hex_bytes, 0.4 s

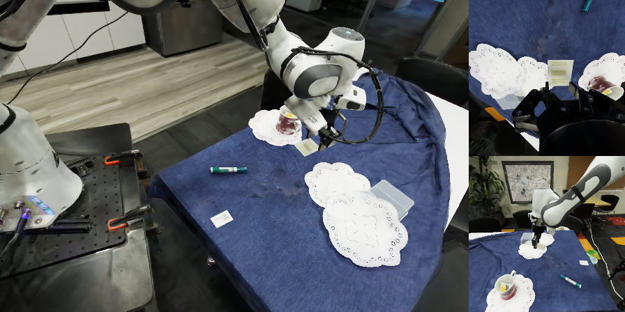R 306 513 581, 13 99 8, -45 -1 89, 56. Camera 677, 6 72 69, 100 -9 0

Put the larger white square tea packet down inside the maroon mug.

6EAA5182579F5D56FBD38
